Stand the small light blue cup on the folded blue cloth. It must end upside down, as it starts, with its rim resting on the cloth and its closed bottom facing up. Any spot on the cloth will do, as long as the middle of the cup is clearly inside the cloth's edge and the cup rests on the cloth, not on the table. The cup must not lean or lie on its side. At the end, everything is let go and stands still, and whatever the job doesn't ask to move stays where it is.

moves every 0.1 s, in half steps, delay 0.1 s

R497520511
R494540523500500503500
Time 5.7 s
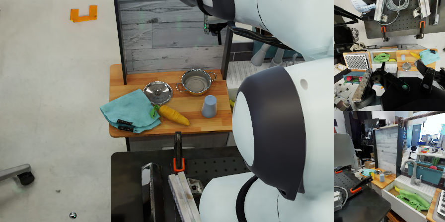C556 R540681419518598497402518501084e542583308

R491566537501500504500
R490584547503500506500
R491586545
R493588547500500506500
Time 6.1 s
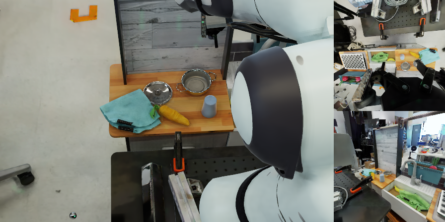C556 R538691424516599497401516500084e542582315

R494588548503502506500
R497588551503502506500
R498566541
R498568541501502504500
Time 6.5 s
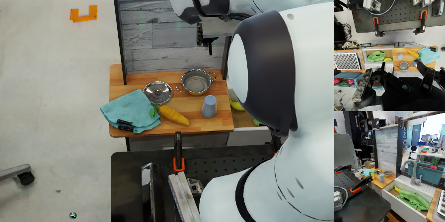C556 R537704429513599497401513499084e542583326

R498570547
R497576554504502504500
R500562548
R500568548503500503500
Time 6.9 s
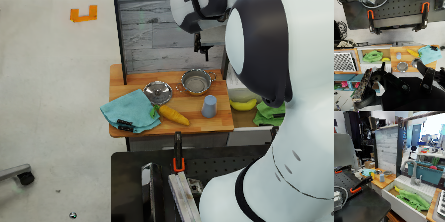C556 R535714433510599498401510499084e542585335

R500572551503500503500
R498582555503500503500
R503566548
R503572548503500503500
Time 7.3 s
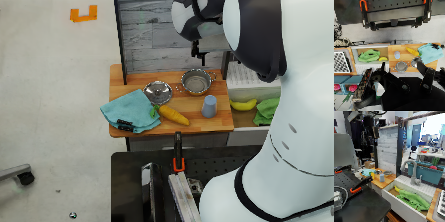C556 R534724438508600498400508499084e543588346

R504576550
R501584552504500504500
R504568544
R501574544
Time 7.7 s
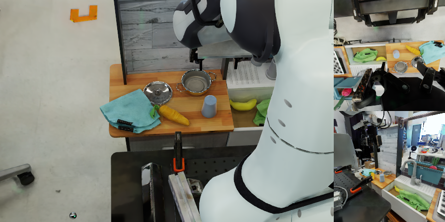C556 R533735442505600499400505499084e543592356

R503578545503498503500
R500586548
R503570542
R504576541503498503500
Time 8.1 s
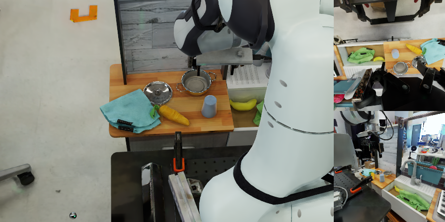C556 R532746446503600499400503499084e543599365

R504582541
R503590542503498503500
R504574535
R503578534
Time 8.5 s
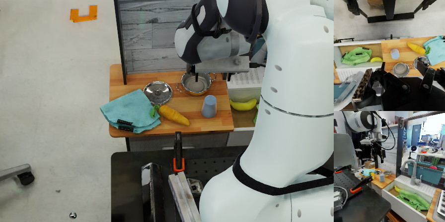C556 R531757449501600499400501500084e544606373

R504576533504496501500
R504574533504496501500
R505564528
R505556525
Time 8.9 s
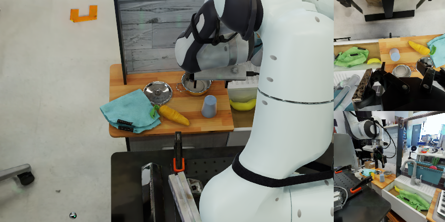C556 R531767451500600499400500500084e544613380

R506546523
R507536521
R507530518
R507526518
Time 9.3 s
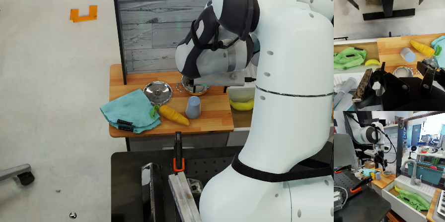C556 R531773452499600499400499500084e544618384

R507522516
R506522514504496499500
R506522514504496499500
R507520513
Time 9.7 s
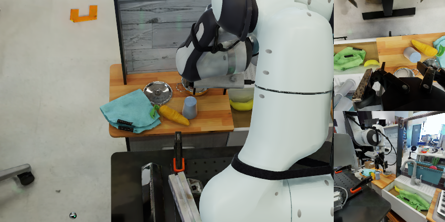C556 R531776453499600499400499500084e544620385

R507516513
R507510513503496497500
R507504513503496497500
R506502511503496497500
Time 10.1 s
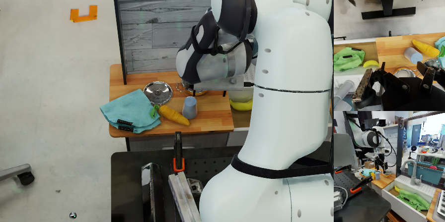C556 R531778453499600499400499500084e544622386

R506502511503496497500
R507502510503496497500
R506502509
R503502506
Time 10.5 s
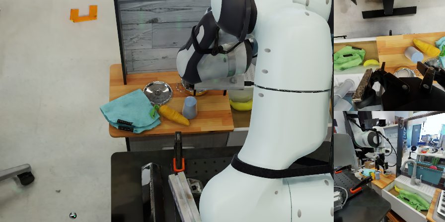C556 R532778454500600500400500498084e544622386

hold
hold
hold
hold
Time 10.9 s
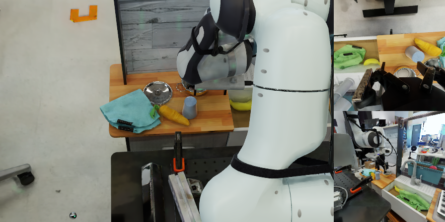C556 R532778454500600501400500498084e544622387

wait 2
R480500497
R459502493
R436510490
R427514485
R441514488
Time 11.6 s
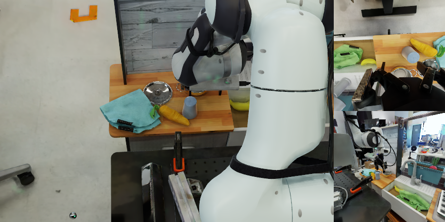C556 R525779454500600501400500497084e541623387

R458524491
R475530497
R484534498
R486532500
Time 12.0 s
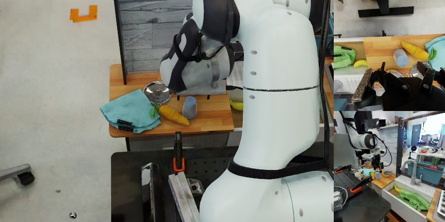C556 R519782452500600501400500496084e537625388

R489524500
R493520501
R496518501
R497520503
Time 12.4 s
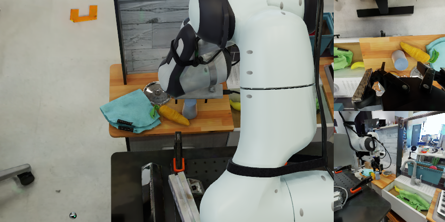C556 R518786452500600501400500496084e536628389

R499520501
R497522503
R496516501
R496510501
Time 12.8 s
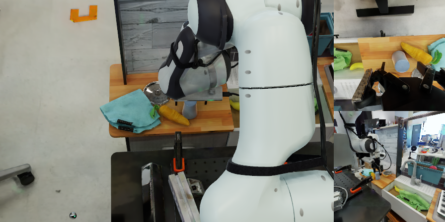C556 R518788452500600501400500496084e535630390

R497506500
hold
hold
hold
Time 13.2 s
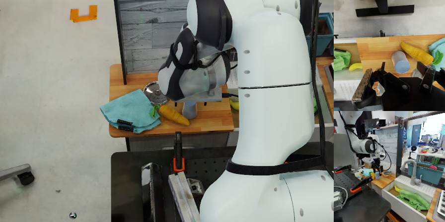C556 R517789452500600501400500497084e535630390

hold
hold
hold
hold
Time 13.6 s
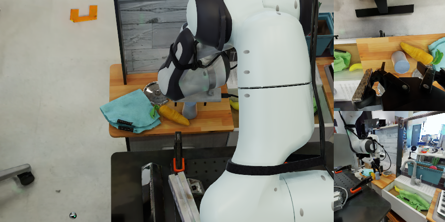C556 R517789452500600501400500498084e535630390

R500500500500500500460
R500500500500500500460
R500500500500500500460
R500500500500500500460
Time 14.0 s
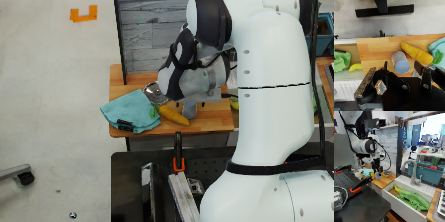C556 R517789452500600501400500498064e535631390

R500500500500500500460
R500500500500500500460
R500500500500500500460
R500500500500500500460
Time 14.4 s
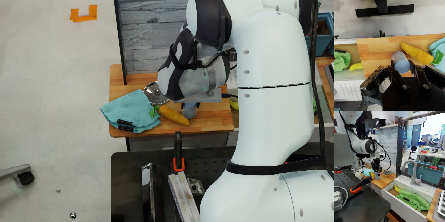C556 R517789452500600501400500498042e535631390

R500500500500500500460
R500500500500500500460
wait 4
R500480500
R500462500
R492430500
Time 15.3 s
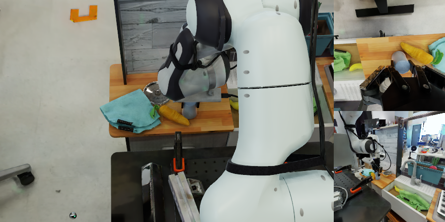C556 R517789452500600501400500498042e535629390

R483400500
R456398493
R432408483
R415424474494500500490
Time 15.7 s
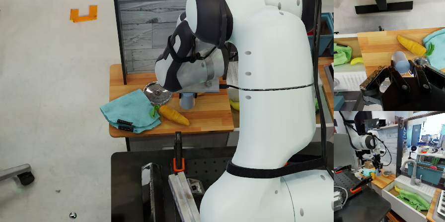C556 R513779457500600504400500497042e533625387

R404448471492500500490
R403466473492502500490
R405478478492502500490
R434484487494502500490
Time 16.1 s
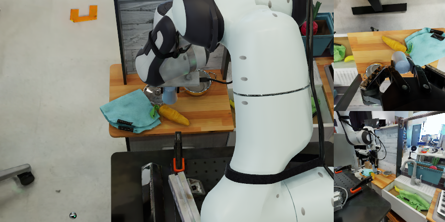C556 R498774455500600503400500497042e527622384

R435488494494502500490
R431494498494502500490
R419498501493502499490
R432500500493502499490
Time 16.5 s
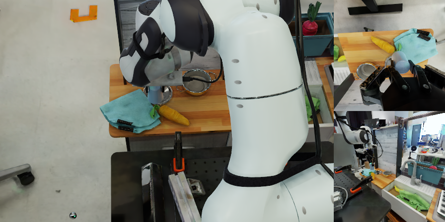C556 R487772455500600504400500497042e522622383

R428510501494502500490
R434516501494504500490
R436520501494504500490
R448518501492502500490
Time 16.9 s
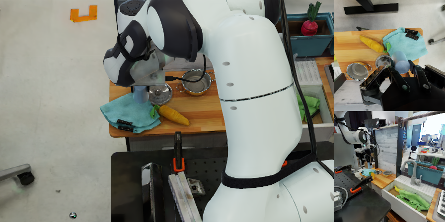C556 R476773455500600504400500497042e517626383

R458520500493502499490
R467522501494502500490
R476522501494502500490
R482520498494502500490
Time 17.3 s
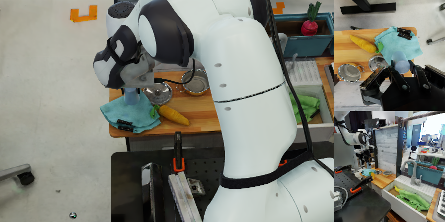C556 R471777456500600503400500497042e514629384

R484518498494502500490
R487514499494502500490
R490514499494502500490
R492514497494504500490
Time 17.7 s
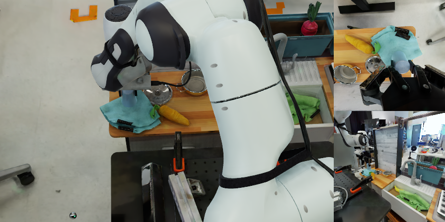C556 R469779456500600503400500496042e513632385

R494514497494504500490
R496510496494502500490
R496504496494502500490
R497500494
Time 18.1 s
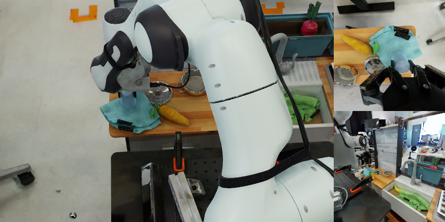C556 R468781456500600503400500497042e512634385

R497498494
R497496494
R497496494
R499498496
R499498496
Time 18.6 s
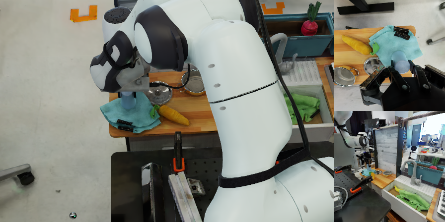C556 R468781456500600502400500498042e512634385

R499498496
hold
hold
hold
